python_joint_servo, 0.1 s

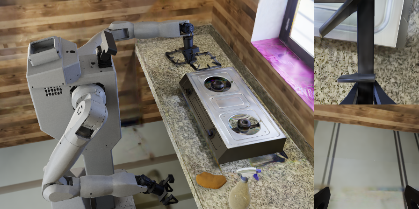R joints 38 -10 -5 116 -2 -28 -1, 363 -313 -236, 78 -9 -62, 1 -99 16, 89. L joints 81 61 -73 -87 9 34 90, 636 326 178, 3 -29 -96, -99 -14 1, 18. Torso joints -415. Base. Camera -5 -1420 1361, 19 75 -64, 97 -24 0
right.servo_j([0.661, -0.169, -0.086, 2.020, -0.032, -0.480, -0.020])
right.gripper.move(0.089)
left.servo_j([1.411, 1.066, -1.271, -1.513, 0.162, 0.585, 1.572])
left.gripper.move(0.018)
torso.move(-0.415)
base.move(0.000, 0.000, 0.000)

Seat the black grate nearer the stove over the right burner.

left.servo_j([1.415, 1.044, -1.267, -1.523, 0.165, 0.619, 1.559])
left.gripper.move(0.000)
